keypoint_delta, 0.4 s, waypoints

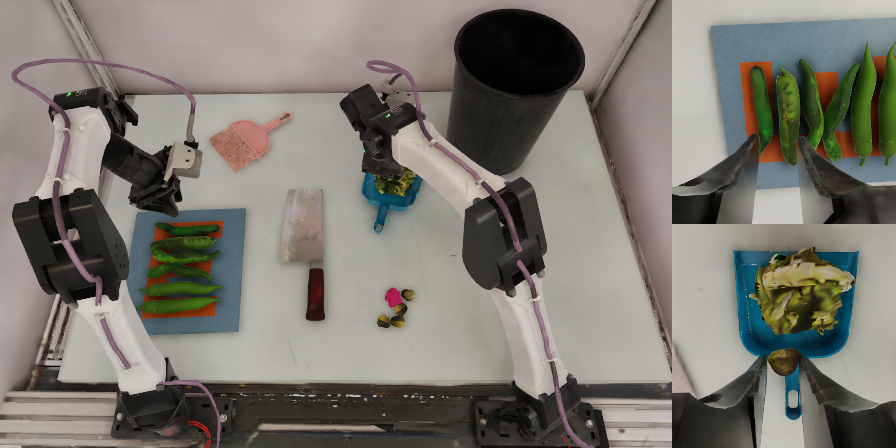R 80 862 632, 16 83 54, 96 0 -28, 22. L -308 819 531, 57 82 -2, -1 -1 -100, 26. Camera 968, -2 86 51, 100 2 0

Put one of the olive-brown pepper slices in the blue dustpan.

R503506521511492507491492514 L500500500500500495500500504
